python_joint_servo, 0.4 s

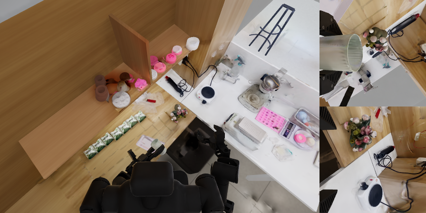R joints 27 -11 -35 -155 -6 67 43, 383 -339 154, 80 23 -56, 28 -96 1, 108. L joints 38 20 -22 -129 50 13 -10, 282 -42 96, 66 -73 -15, -34 -47 81, 59. Camera 64 -39 1214, 41 0 -91, -2 -100 -1
right.servo_j([0.469, -0.189, -0.608, -2.709, -0.103, 1.170, 0.755])
right.gripper.move(0.108)
left.servo_j([0.660, 0.346, -0.385, -2.252, 0.869, 0.233, -0.168])
left.gripper.move(0.059)

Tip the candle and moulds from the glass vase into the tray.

left.servo_j([0.662, 0.332, -0.376, -2.242, 0.950, 0.251, -0.170])
left.gripper.move(0.018)
